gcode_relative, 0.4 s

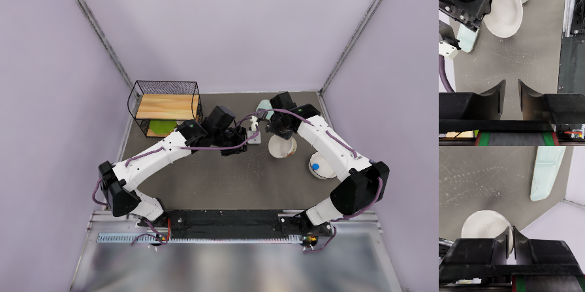R 341 -209 183, 43 -2 -90, 81 -42 40, 10. L 242 -13 228, 21 -68 -70, -97 -7 -22, 31. Camera -104 20 854, 49 6 -87, 5 -100 -3

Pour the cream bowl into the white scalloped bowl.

T1 G91 G1 X7.4 Y52.4 Z-6.4 A15.2 B4.2 C1.1 S0.0
